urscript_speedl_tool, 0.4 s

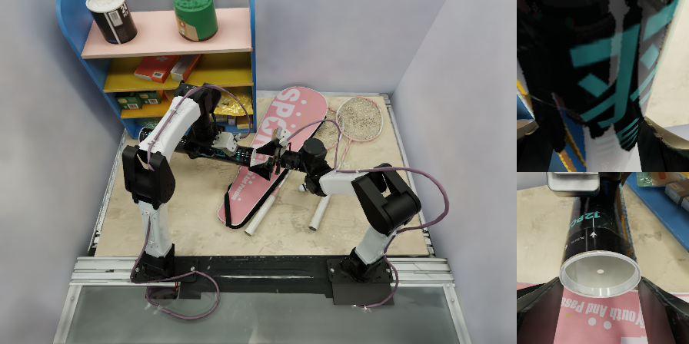R -12 787 487, -96 3 27, 27 3 96, 66. L -204 800 536, 0 100 -2, -26 -2 -97, 66. Camera 954, 0 87 49, 100 0 0

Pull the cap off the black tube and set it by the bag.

speedl(in_tool([-0.003, 0.001, -0.029, 0.00, 0.00, 0.00]), a=5) # right
rq_move(178) # right
speedl(in_tool([-0.003, -0.001, -0.001, 0.01, -0.02, 0.01]), a=5) # left
rq_move(180) # left
